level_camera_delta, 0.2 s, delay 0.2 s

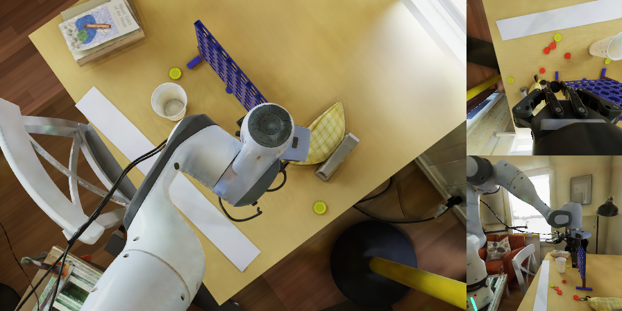R 53 1064 141, 0 100 3, -59 -3 81, 31. Camera 1266, 0 99 12, 100 0 0

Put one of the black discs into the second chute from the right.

R475442566525497464486
